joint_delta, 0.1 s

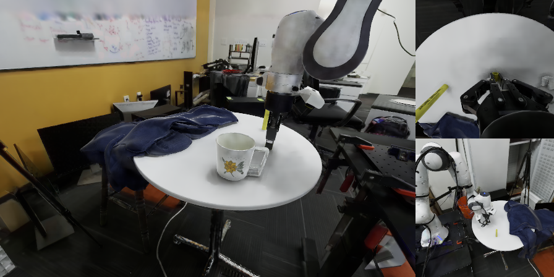R joints 5 23 -5 -148 10 170 -7, 427 -21 17, -1 0 -100, 8 100 0, 17. Camera 460 521 282, 27 -85 -45, -94 -33 4

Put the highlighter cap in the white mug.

R567397447492456403558483
